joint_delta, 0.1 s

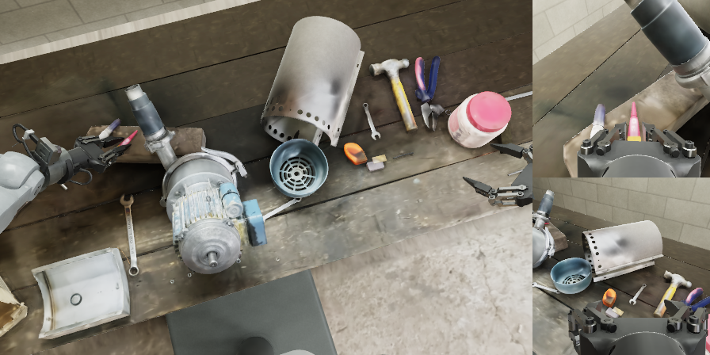R joints 55 -41 -65 96 37 -26 -79, 304 -564 262, 71 40 -59, 51 -86 4, 89. L joints 130 63 -50 -77 -105 -9 25, 623 133 80, 38 -60 -70, -85 -53 0, 25. Camera 186 -95 1073, 25 -7 -97, -29 -96 0

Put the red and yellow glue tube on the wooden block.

L445475519466511515516499
